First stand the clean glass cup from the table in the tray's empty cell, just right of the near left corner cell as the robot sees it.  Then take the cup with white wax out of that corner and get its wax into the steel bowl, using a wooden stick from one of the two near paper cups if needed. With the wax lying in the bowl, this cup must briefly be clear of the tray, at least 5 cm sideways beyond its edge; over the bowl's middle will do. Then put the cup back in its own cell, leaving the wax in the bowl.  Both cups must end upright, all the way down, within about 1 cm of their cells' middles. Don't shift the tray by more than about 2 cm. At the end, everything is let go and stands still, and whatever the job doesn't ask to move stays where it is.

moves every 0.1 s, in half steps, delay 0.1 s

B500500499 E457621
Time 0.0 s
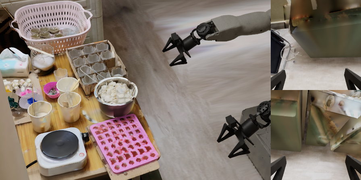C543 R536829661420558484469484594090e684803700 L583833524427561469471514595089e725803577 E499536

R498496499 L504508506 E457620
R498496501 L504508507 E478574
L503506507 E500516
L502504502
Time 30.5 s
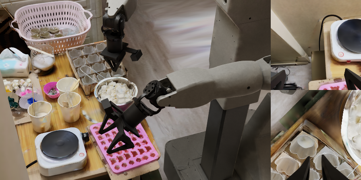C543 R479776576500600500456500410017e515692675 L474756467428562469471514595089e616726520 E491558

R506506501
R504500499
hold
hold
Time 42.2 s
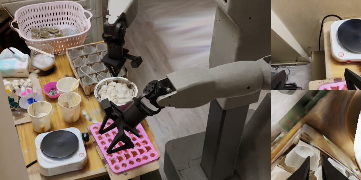C543 R480783577500600501455501411017e516694673 L474756467428562469472514595089e616726520 E491558

hold
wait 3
R502500498498500500491
R502500498498500500491
R500502498
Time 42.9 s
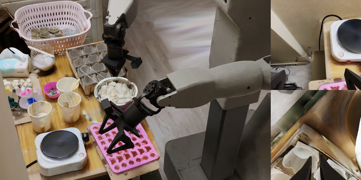C543 R480784576499600500455499411009e516695672 L474756467428562469472514595089e616726520 E491558

R496502497
R496502497500502500494
R499498496500500500494
hold
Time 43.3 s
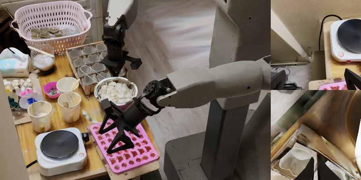C543 R479785576499600500455500411005e516695672 L474756467428562469472514595089e616726520 E491558

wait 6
R498496500
R496494499
R494482499
R494470499
R496446499
R498424500
R493408493
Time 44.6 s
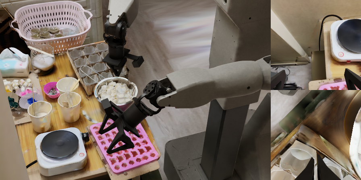C543 R482778575502600501456501410005e515694673 L474756467428562469472514595089e616726520 E491558

R489404490
R489424490
R491446490
R492474499
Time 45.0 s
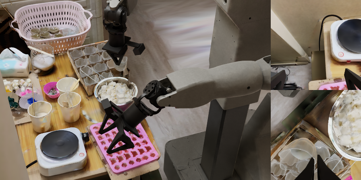C543 R482765572501600500456500410005e513690674 L474756467428562469472514595089e616726520 E491558

R491488505
R491492507
R491492505
R493494505
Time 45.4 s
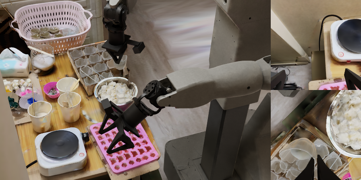C543 R482764572501600500456501410005e512690674 L474756467428562469472514595089e616726520 E491558

R493494503
R496494501
R496494499
R498496500
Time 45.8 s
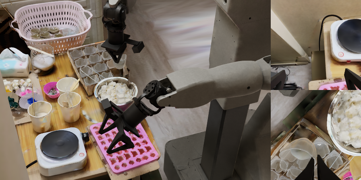C543 R481763573501600500456501410005e512690675 L474756467428562469472514595089e616726520 E491558

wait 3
R501494496495502503497
R499490492493504507497
R498484488484504514497
R499482484477506518497
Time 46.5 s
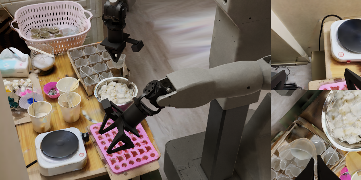C543 R479760570494600493454492412005e513689677 L474756467428562469472514595089e616726520 E491558

R504480487474506520497
R508484489475506518497
R507486483474506520497
R501486480474508522497
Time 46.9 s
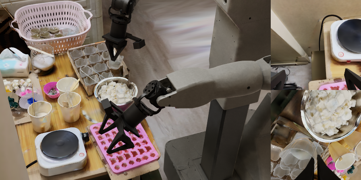C543 R478755566480595477453470417005e517689682 L474756467428562469471514595089e616726520 E491558

R506494477474508520497
R507500473472506520497
R507504471472506520497
R507506473474506520497
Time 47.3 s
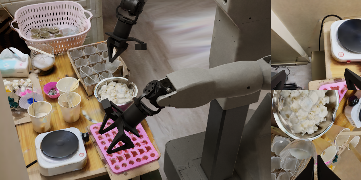C543 R476753560463584460455446428005e523692686 L474756467428562469471514595089e616726520 E491558

R505506470474508520497
R503504468472508520497
R506504464472506520497
R508506467474506520497
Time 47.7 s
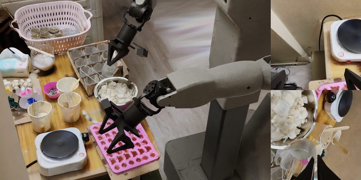C543 R475752553446565446464424446005e531697685 L474756467428562469471514595089e616726520 E491558

R506506466472508520497
R506506464472508520497
R507506469472506520497
R509506471472506520497
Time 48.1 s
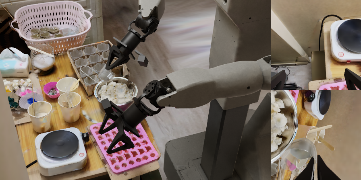C543 R474751546434543438475410464005e538704682 L474756467428562469471514595089e616726520 E491558

R508508477472508520497
R508510479474508520497
R510510479474506520497
R510508479472506520497
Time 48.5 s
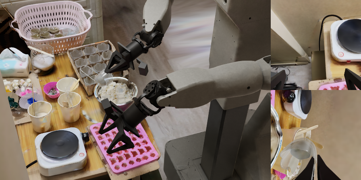C543 R473751543425518436490402484005e547711676 L474756467428562469472514595089e616726520 E491558

R507508481472506520497e555538452
R510510479472506520497
R517512483475504518497
R521512485479502517497
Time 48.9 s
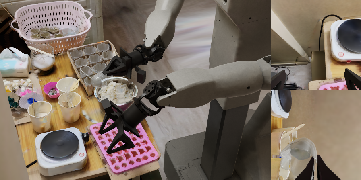C543 R472752540421493439507400503005e555717667 L474756467428562469471514595089e616726520 E491558

R517510495483502515497
R512508502485500516497
R514506502485498516497
R514506502487500516497
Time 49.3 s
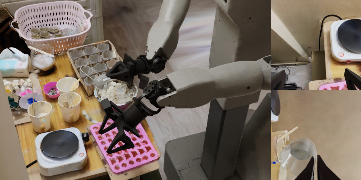C543 R473752541423476441519403515005e559720661 L474756467428562469471514595089e616726520 E491558

R514506500490500511497
R514504498493498507497e532510477
R511500498e529506485
R511504498
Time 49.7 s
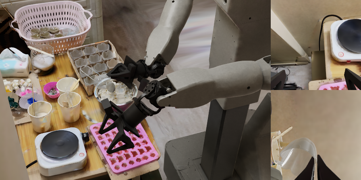C543 R473752542425467443527405519005e562722657 L474756467428562469471514595089e616726520 E491558

R517506495
R511502498
R509500497
R507500497
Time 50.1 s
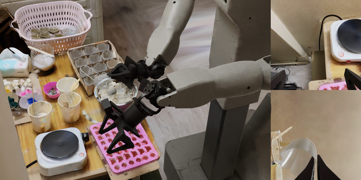C543 R474753541425468443526405519005e563722657 L474756467428562469471514595089e616726520 E491558

R504498499
hold
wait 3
R500498502505500497497
R500498502507498493497
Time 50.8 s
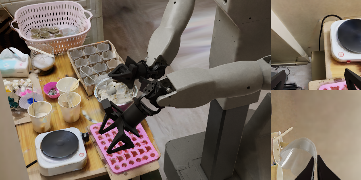C543 R475753540425469442525405519005e563722658 L474756467428562469471514595089e616726520 E491558

R501494506516496486497
R498496514525496482497
R495490519528496480497e488476561
R495488517528496480497e483474556
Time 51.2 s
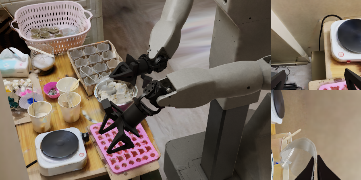C543 R476754541424488436511401505005e561719666 L474756467428562469471514595089e616726520 E491558

R497488516528496480497
R498486514528494480497
R497488516528494480497
R485478518527496482497
